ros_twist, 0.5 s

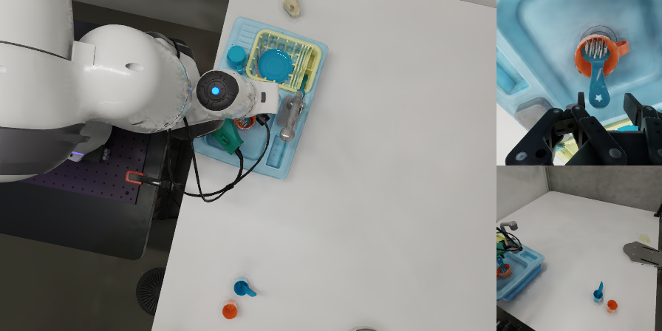R 402 145 126, 14 20 -97, -82 58 0, 52. Camera 434 -72 1053, -1 6 -100, 98 20 0

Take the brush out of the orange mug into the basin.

twist: {linear: {x: 0.000, y: 0.001, z: -0.001}, angular: {x: 0.00, y: -0.01, z: 0.01}}
gripper: {position: 0.012}
